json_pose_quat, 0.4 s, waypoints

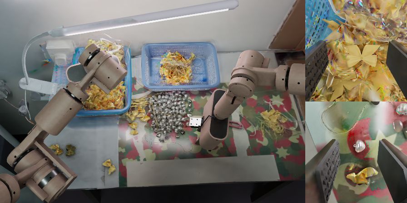R 421 -145 46, 3 14 -99, 98 -20 0, 37. L 606 195 87, 36 12 -93, 32 -95 0, 58. Camera 59 12 958, 47 0 -88, -1 -100 0
{"right": {"position": [0.421, -0.145, 0.046], "rotation": [0.046, -0.774, -0.629, -0.057], "gripper": 0.037}, "left": {"position": [0.606, 0.195, 0.087], "rotation": [0.030, -0.968, -0.160, -0.190], "gripper": 0.058}}

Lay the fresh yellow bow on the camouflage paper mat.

{"right": {"gripper": 0.036}, "left": {"position": [0.603, 0.189, 0.069], "rotation": [0.032, -0.968, -0.164, -0.186], "gripper": 0.057}}
